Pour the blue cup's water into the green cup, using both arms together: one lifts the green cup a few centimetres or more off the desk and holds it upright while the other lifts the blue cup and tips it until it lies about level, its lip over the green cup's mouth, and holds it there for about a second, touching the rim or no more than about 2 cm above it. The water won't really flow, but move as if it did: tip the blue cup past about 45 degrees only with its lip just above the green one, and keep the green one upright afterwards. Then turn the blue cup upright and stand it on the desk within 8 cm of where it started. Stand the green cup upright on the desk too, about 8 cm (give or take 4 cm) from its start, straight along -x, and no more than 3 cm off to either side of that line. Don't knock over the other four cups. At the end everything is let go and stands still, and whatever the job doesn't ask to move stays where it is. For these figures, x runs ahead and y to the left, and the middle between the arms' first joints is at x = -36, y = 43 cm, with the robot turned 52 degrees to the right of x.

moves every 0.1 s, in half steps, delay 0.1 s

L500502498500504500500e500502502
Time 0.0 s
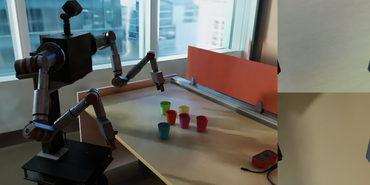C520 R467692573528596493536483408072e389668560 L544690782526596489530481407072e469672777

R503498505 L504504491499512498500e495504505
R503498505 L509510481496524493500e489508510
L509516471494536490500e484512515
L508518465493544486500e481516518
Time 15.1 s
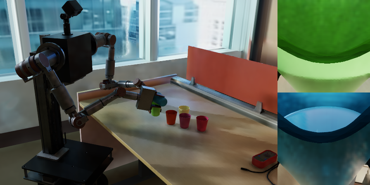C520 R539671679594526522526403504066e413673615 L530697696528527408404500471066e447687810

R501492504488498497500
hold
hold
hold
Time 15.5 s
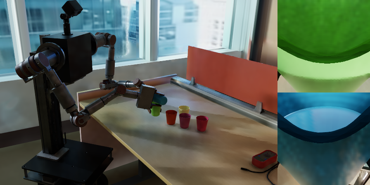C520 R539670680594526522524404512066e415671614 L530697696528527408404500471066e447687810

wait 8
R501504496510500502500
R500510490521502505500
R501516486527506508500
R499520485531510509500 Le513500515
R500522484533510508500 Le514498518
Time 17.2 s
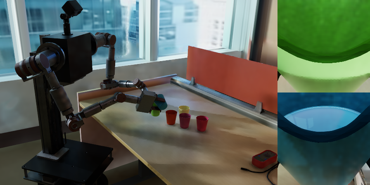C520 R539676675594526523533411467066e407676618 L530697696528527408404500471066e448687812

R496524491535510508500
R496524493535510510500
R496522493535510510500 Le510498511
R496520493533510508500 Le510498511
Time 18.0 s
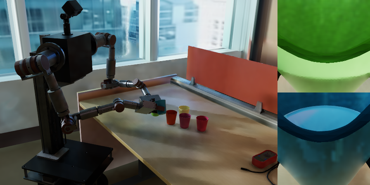C520 R538684672594526522534445424066e399679625 L530697696528527408404500471066e450687814

R501516480531508507500 L503508513498500501500
R501516478531508507500 L505508515498498501500
R499514477531508507500 L505508515
R499514477531510507500 L503508513
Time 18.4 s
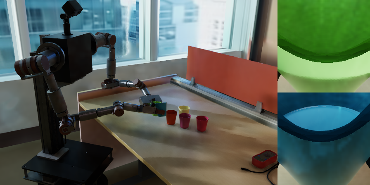C520 R538687669594526523531466411066e398680625 L530697699528526408404500471066e450686817

R501514478529510509500 L503508515500498500500
R501516478527508508500 L503508515500496498500
R501514478525508506500e497504485 L503508515
R501514478519506505500 L501506515
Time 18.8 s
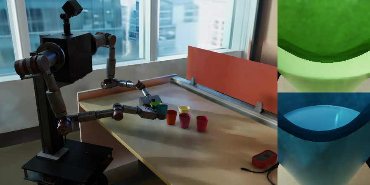C520 R538689664594526522525489404066e396680625 L531700702530526408405500469066e449687819

R502514476516504504500 L503506515500498500500
R501514478510504502500 L503506515
R501514478504502501500 L502504517500498500500
R501514478 L502506517500496500500
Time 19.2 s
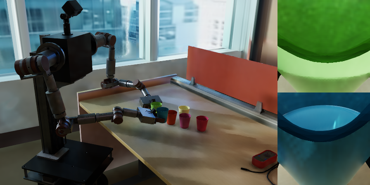C520 R538692659594526521522500402066e396681621 L531701705531526409405500468066e448686822

R502516476 L501506515
R503514478 L500504516
R503514478 L502504517502498500500
R501514478 L500506516e488500505
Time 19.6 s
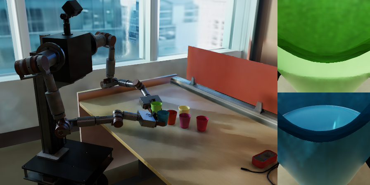C520 R539695655594526521522500402066e396681616 L532702708532526409406500467066e447686824

R501516478 L501504515500496502500
R503516480500502500500e499500485 L501504515
R503516480e499500487 L500506516
R501516480 L500506516500498500500
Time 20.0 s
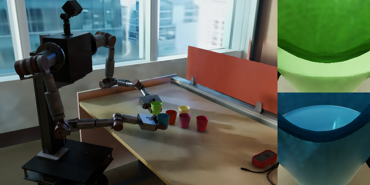C520 R539698650594526520521500402066e396681611 L532703711534527410407500464066e445686825

R500516482 L501506515
R502514484 L500506510
R501514486 L500508510500498500500
R501512486 L500508510
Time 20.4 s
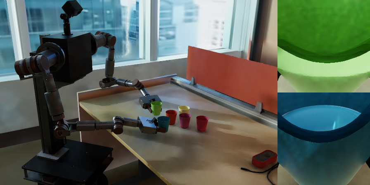C520 R540702646594526520521500402066e397681606 L532704715535527410407500463066e444686828

R503512488 L500508508
R502510490 L499506506
R500510492 L499506504
R499510494 L500508502
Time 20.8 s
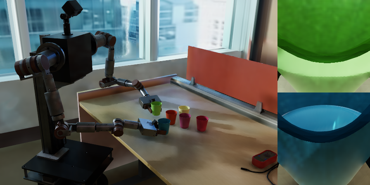C520 R540704643595526520521500402066e398680603 L532705716536526411407500463066e443686829

R501510494 L500506502
R501508494 L500504502
R501508496 L500506502
R501508496 L500506502
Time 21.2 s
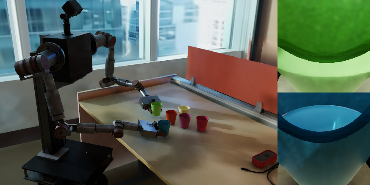C520 R540706642595526520521500402066e398679601 L532706717536526411407500462066e444686831

R500506498 L500504502
R500506498 L500504500
R500506498 L500504500
R500506498 L500504500
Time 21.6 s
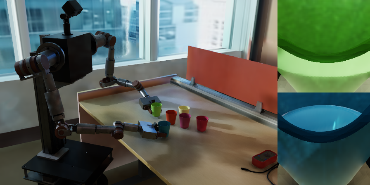C520 R540707642595526520521500402066e399679600 L532707717536526411407500462066e444686831

R499504498
R499504498 L500502500
R500504500 L500502502
R500506500 L500504500
